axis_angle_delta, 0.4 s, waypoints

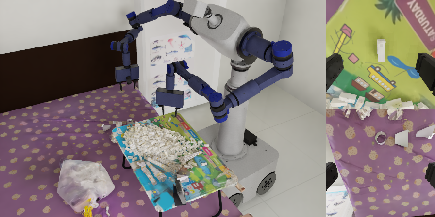R 372 -443 285, 1 0 -100, 97 -26 1, 82. L 349 -5 324, 0 0 -100, -64 77 0, 65. Camera 1279 1296 1452, -46 -68 -56, -83 56 0

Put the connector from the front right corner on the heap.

right position: -0.2 -0.1 -0.3; rotation: -0.63 0.77 -0.01 0.3; gripper: 8.2
left position: 0.1 0.3 -1.1; rotation: -0.61 -0.57 -0.55 0.7; gripper: 3.5
